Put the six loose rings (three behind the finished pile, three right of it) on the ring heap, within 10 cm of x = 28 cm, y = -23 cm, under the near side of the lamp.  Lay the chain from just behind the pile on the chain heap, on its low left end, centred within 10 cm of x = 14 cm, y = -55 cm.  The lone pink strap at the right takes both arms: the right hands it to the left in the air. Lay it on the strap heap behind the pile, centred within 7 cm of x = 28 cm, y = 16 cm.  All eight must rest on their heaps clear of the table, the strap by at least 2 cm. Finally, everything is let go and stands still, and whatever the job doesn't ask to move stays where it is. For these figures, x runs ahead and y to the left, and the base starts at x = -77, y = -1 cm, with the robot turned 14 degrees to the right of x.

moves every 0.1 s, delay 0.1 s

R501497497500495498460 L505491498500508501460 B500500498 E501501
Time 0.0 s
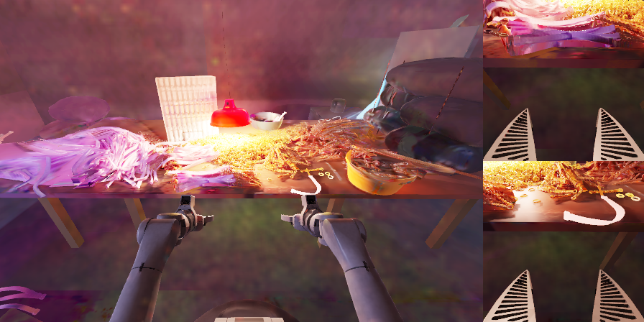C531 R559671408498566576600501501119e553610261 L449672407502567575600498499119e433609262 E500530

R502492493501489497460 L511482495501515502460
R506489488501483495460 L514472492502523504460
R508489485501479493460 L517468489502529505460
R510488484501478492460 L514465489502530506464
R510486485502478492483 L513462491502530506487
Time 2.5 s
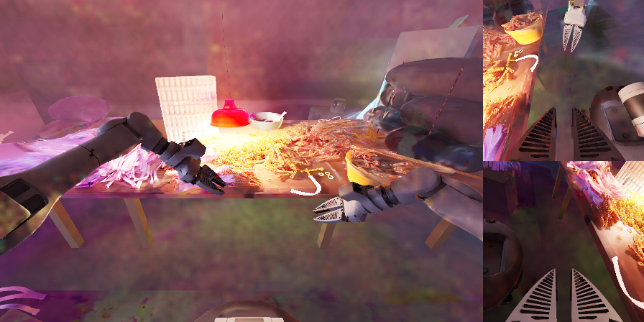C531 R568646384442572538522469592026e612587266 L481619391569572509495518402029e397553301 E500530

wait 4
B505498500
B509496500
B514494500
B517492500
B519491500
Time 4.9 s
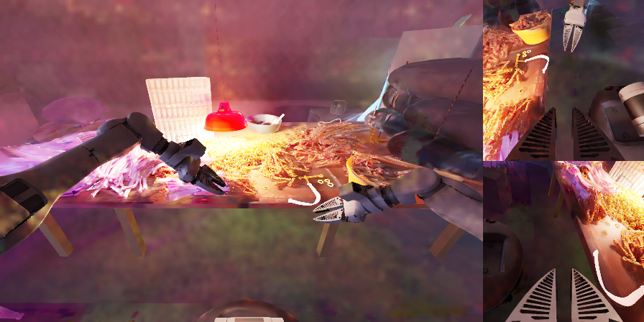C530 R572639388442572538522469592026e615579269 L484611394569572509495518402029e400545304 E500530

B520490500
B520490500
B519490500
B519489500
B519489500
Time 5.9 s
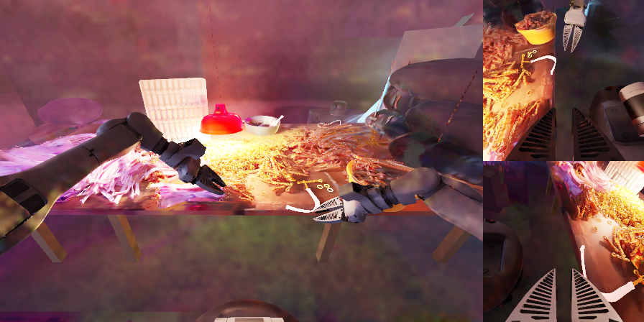C531 R571643386443572538522469592026e614583267 L484616392569572509494518402029e399549303 E500530

B520490500
B520490500
B520490500
B520490500
B520490500
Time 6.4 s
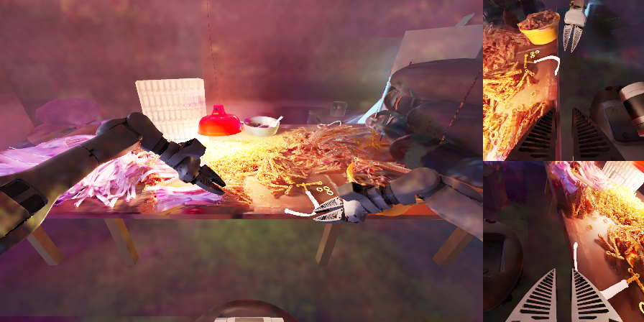C530 R570641387442572538521469592026e614581268 L483613393569572509495518402029e399547303 E500530

B520490500
B520490500
B520490500
B515492500
B511493500
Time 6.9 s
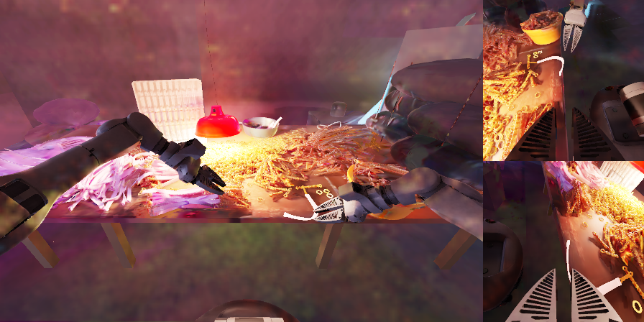C530 R571640387442572538522469592026e614581268 L484613393569572509495518402029e399547303 E500530

B507495500
B504497500
hold
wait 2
R493509506
R486519512499500498500
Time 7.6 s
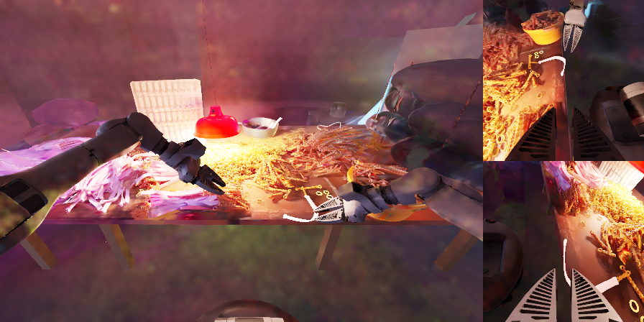C530 R570642386443573538522469592026e613582267 L483614392569572509495518402029e398547302 E500530

R481522517
R481520520500500498500
R485516515e491501515
R489510512e495499510
R498504508
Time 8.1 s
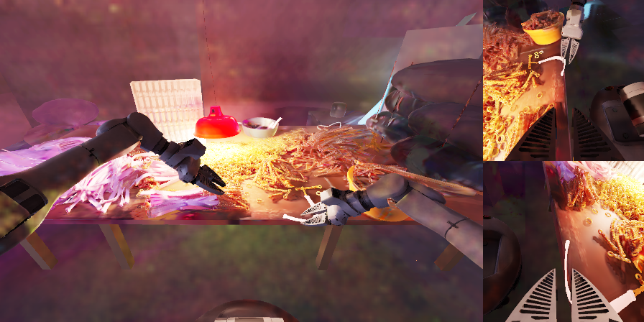C530 R561653391444575536520469593026e607585274 L483614392569572509495518402029e398547302 E500530

R498502505
R498502502500500500474
R499501501500500500474
R499501500500500500492
hold
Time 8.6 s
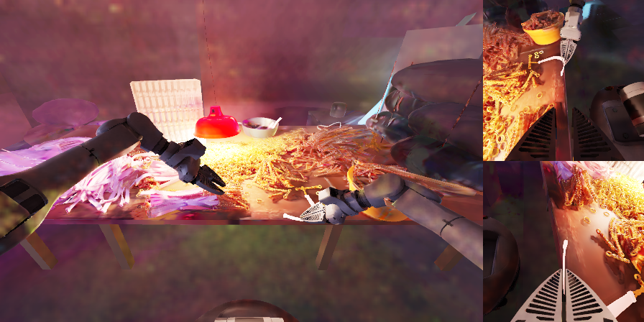C530 R561653393444574537520469593003e607585275 L483614392569572509495518402029e398547302 E500530

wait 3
R500488500
R500475500
R499459500
R495451499
R478454499500497500497
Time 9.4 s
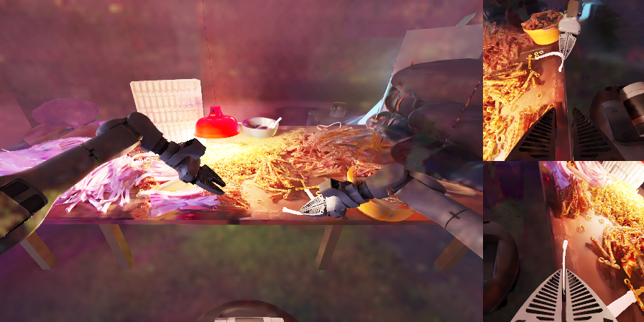C530 R559642393444574537520469593003e608582276 L483614392569572509495518402029e398547302 E500530

R463459500500495501497e505485516
R449472500500493501497e498489520
R447479505501493500497
R440482505501493501497
R437484502501492502497
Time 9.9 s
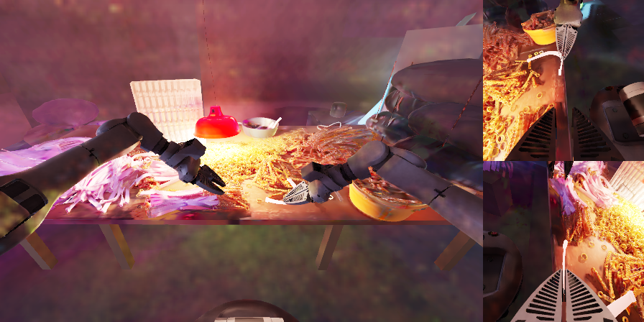C530 R537629392440574531510469595003e607579283 L483614392569572509495518402029e398547302 E500530

R437484502501492502497
R438485502500492502497e479493528
R448487502500494502497e484490525
R460484506501496501497
R479490504
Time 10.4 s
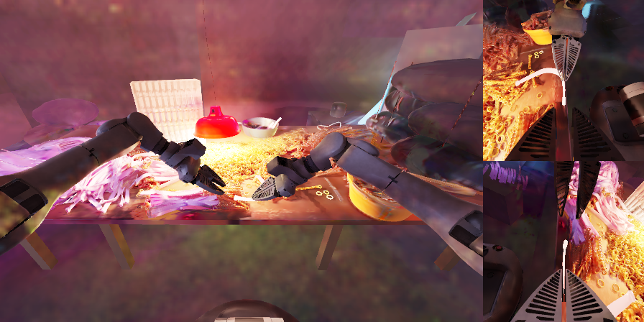C530 R508624392435573523499469595003e597578295 L483614392569572509495518402029e398547302 E500530

R492495502
hold
hold
R502501499
R502501499
hold
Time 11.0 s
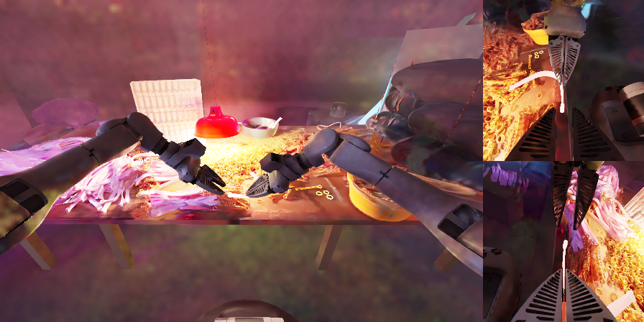C530 R504622393434572522498469595003e595578297 L483614392569572509495518402029e399548303 E500530

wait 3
L511511503
L523521505501500501500
L523523505
L518520502e508497509
L508514502499499500471e503491507
